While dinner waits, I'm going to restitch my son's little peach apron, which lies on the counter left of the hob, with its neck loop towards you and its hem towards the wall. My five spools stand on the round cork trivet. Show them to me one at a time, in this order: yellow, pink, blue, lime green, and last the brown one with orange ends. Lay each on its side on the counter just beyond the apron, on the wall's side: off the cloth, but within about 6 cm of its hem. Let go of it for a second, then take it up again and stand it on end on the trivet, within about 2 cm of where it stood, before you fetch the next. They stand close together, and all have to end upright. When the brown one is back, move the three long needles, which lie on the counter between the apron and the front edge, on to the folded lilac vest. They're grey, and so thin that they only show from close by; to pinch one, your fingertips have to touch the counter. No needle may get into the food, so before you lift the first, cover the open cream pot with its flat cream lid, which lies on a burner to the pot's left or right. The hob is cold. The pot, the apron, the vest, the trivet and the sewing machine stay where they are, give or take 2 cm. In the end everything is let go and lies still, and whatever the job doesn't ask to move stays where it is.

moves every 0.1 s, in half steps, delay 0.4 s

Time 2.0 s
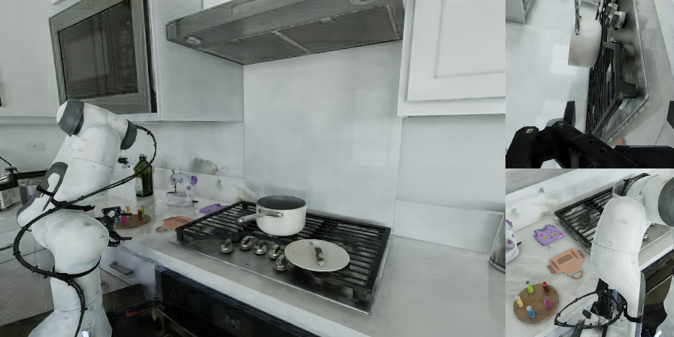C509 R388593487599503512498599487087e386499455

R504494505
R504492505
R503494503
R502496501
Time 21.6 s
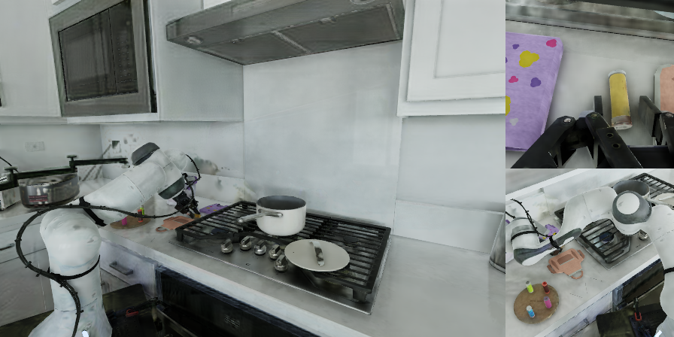C509 R433613565568566469458500409036e420538478

R498508499499500502486
R498508499499500502486
R498508499499500502486
R498508499
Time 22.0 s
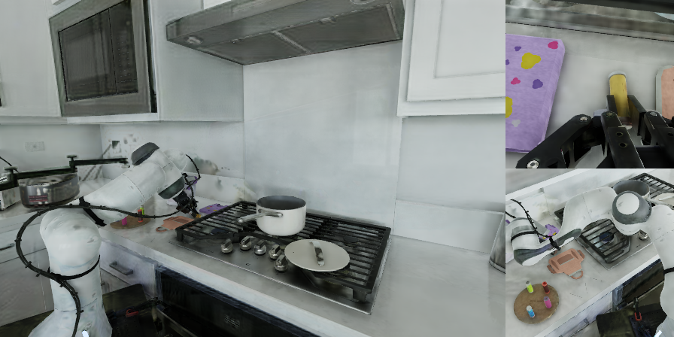C509 R433613565569565469458501409015e421538478

R498508499
R498508499
R498508499
R498500499501502502490
R498492499505502503490
R491478498519510509490
R485464500535516513490
R471446500546520518490
R459428495551520519490
R448418491552520517490
R441412489551520513490
R434416487553520511490
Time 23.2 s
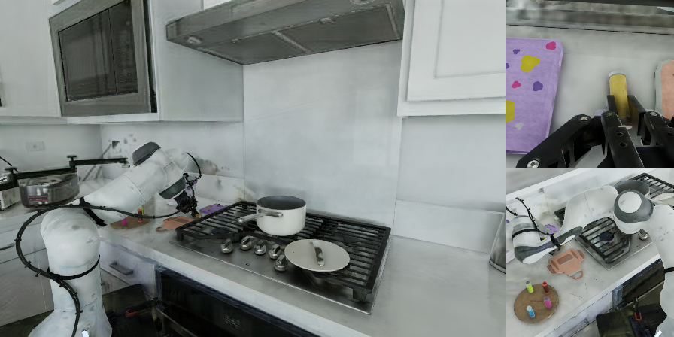C509 R432612566564572472452509413015e423537475

R430422486552522509490
R427430485552522509490
R427434483550522509490
R427438483550522509490
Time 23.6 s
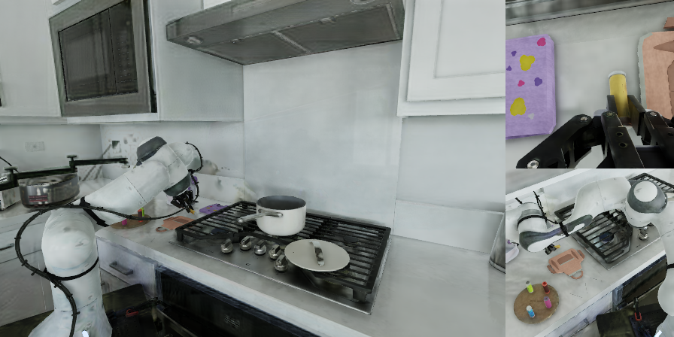C509 R423605567552584486440524423015e430532467

R427440483552522509490
R425442483552524507490
R425442485552524507490
R427440489553522504490
